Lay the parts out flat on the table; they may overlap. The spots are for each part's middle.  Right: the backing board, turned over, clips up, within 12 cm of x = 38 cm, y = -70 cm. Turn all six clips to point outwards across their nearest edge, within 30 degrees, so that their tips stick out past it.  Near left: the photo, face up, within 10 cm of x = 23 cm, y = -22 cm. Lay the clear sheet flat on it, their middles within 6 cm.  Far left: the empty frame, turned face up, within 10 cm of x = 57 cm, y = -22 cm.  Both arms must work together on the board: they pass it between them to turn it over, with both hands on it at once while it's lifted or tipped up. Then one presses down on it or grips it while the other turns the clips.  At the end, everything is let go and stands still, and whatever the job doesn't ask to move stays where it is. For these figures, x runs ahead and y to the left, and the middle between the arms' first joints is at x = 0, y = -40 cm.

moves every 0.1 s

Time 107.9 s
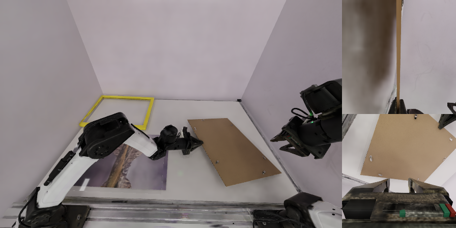C540 R588587314495592539439466572030 L541633347597517517515402511002

L510491491508507497499
L510489491508507497499
L510488492507507497499
L510488492507507497499
L510488492507507497499
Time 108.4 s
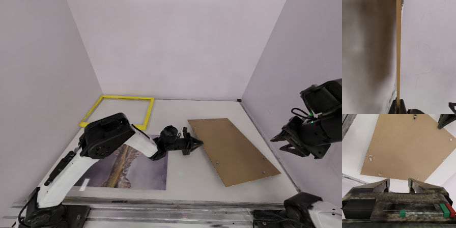C540 R588587314495592539439466572030 L541633347597517517515402510002

L510488492507507497499
L509488492507507497499
L507487492506506497499
L505487493505505497499
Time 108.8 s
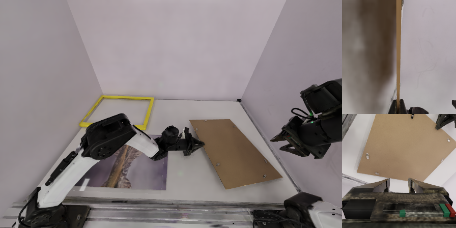C540 R588587314495592539439466572030 L543634345598517513516402508002

L503486496505503496499
L502486500504501496499
L501486504504499496499
L501487506504498496499
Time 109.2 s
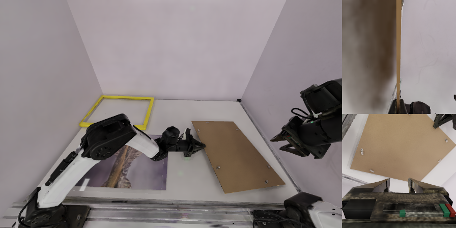C540 R588587314495592539439466572030 L544634343598517509517402507002

L500487507504498496499
L500487507503498496499
L500487507503498496499
L500488507503498497499
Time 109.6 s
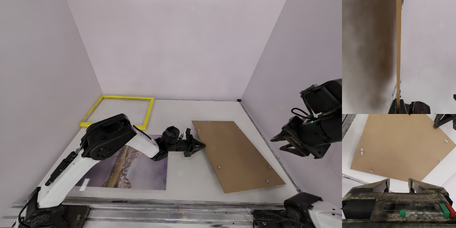C540 R588587314495592539439466572030 L544633343598517509516401506002

L500489506503498497499
L500491505502498498499
L500493504
L500495503
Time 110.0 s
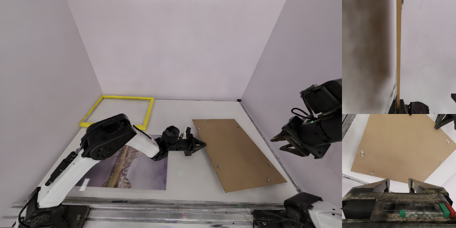C540 R588587314495592539439466572030 L544632344598515510514401504002

L500496502
L500496501
L500496501
L500496500
L500496500
L500497500
L500496500
L500497500
L500497499
L500497500
L500497500
L499502502500501501499
L498506502500502502499
L497511504500502503499
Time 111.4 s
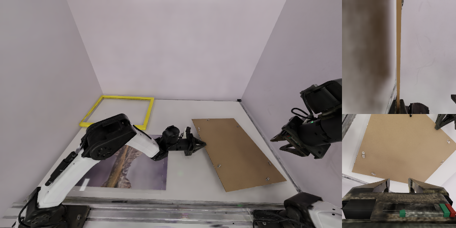C540 R588587314495592539439466572030 L544632344598515511514401503002

L495516505499503505499
L494521506499504506499
L493527506498504508499
L494527503497504507499
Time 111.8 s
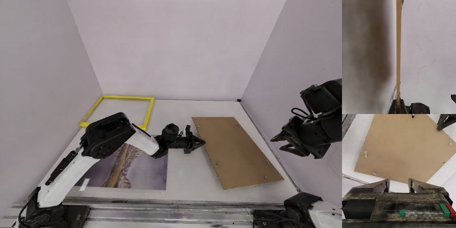C540 R588587314495592539439466572030 L543631347598515510515401501002

L495527499497503506499
L495527496496503510514
L496528496495503513511
L496532496494502520523
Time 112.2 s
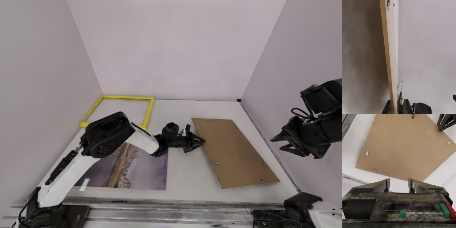C540 R588587314495592539439466572030 L544632347598518509518402500015

L496537496493502527513
L495541495493501532523
L493547494492501536514
L481550493492500531509
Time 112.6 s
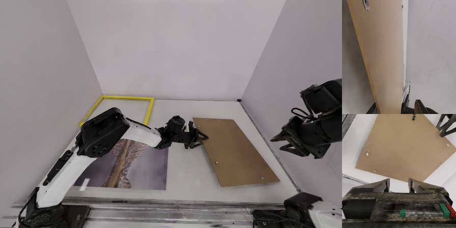C540 R588587314495592539439466572030 L546630349595530509530405499039

L470553489491500526500
L461551485491500520500
L457547485491500517500
L459532486492500515500
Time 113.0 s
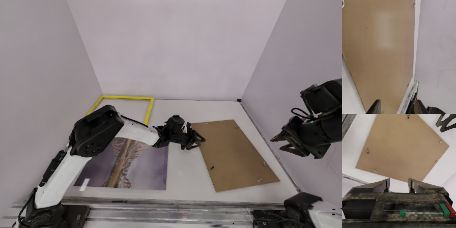C540 R588587314495592539439466572030 L540632347591541509541409499039

L460518490492500513500
L463511490494501513500
L464511487495503514500
L470521483500507518507
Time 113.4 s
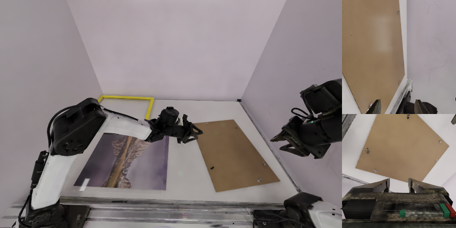C540 R588587314495592539439466572030 L535618349592537512538408493040

L473534481504509521507
L476543481508511524510
L479546481511512524506
L481542481514513524509
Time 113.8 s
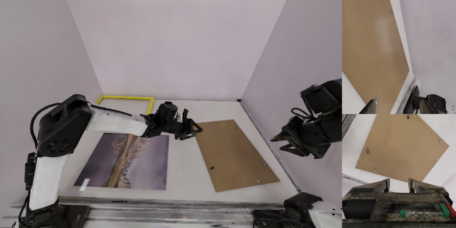C540 R588587314495592539439466572030 L533613348591540511541412477051

L482535484516512523505
L484529485517512522509
L486524485518512521506
L488524483518513521509
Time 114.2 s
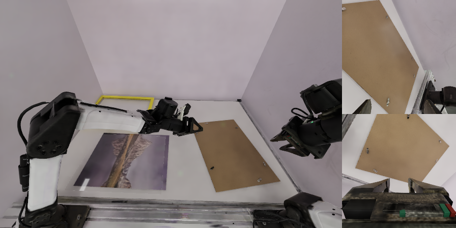C540 R588587314495592539439466572030 L531608347589544513544426449062

L488526482518513522505
L488529482518513522508
L487530483518513522506
L487529483518513522509
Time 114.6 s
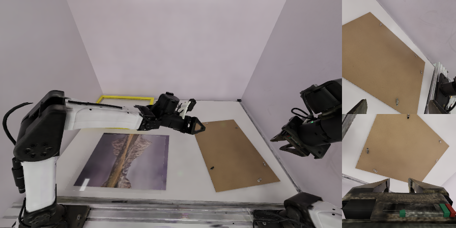C540 R588587314495592539439466572030 L531602345588546515542445428071

L487528484518513522506
L487527484518512522509
L487527484519512522506
L488527485519512522509
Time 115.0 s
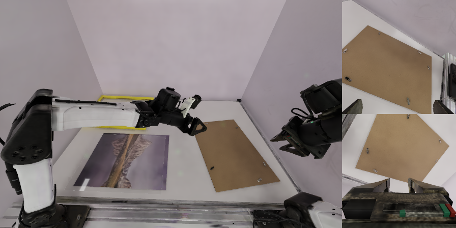C540 R588587314495592539439466572030 L531595344586547519536468412082

L488527485519513522505
L489527486518513522509
L488528486518512523506
L488534487511509521500
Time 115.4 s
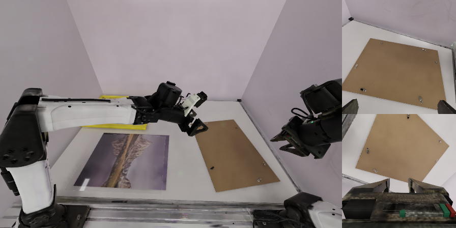C540 R588587314495592539439466572030 L531589343586547522527494404090

L489541488504506519500
L489547490498503518500
L490549491494501517500
L490549491492501516500
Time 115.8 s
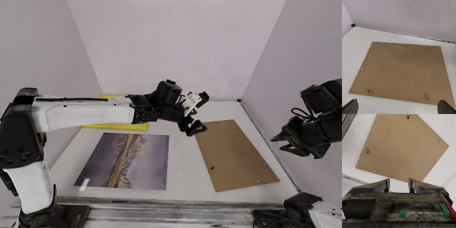C540 R588587314495592539439466572030 L531588342585548523525503403090

L491548490492500515500
L492545491492500514500
L493542492492500513500
L493539494493500511500
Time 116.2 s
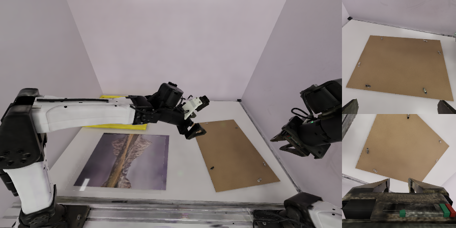C540 R588587314495592539439466572030 L530592340582553521524502403090

L494533497494500509500
L495522498496500506500
L496511499498500503500
L498505499
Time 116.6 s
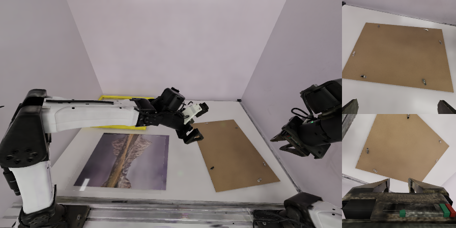C540 R588587314495592539439466572030 L528599340578560519524499403090

L499502500
hold
L500497501
L501497501
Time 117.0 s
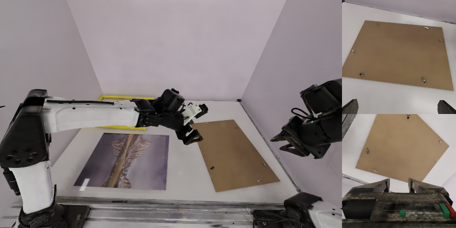C540 R588587314495592539439466572030 L528600339578560519524499403090

L501496501
L501497501
L501497501
L501497501
L501497501
L501497501
R490511502498499500500 L506508510500502499483
R480522504495498499500 L511519519500504499483
R473531506492498498500 L516529526500506499488
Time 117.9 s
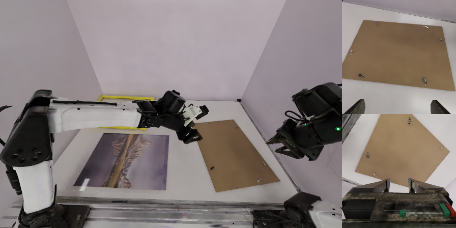C540 R585590313493593537437467571030 L529602340578560518523499403075

R480523508494501498500 L514523524500506499500
R481522511496503498500 L515516526501507497482
R480522511497503498500 L519507525503508495482
R475527509496501498500 L524508528503510494488
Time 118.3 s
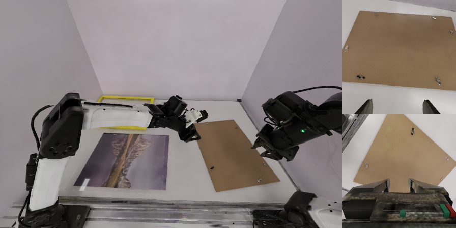C540 R576601315495596526434477572030 L533615348577562513518498402057

R480522508496501498500 L518509522502508495500
R480523509496502498505 L516516522501508497482
R479523509496502498505 L515517523501509497482
R474528509494501498500 L521516528502510496488
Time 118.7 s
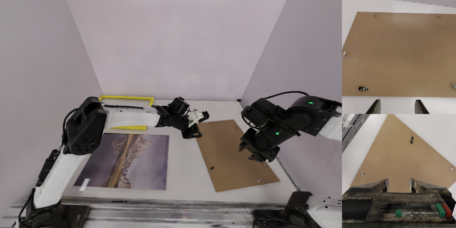C540 R569609317497598519433484573034 L538622356579560509512499401039

R479524506495500498500 L514515521500508498500
R478524507495500499500 L509520517499507499486
R476524506494500500500 L508522514498507500487
R470530505492499499500 L511522517499508499492
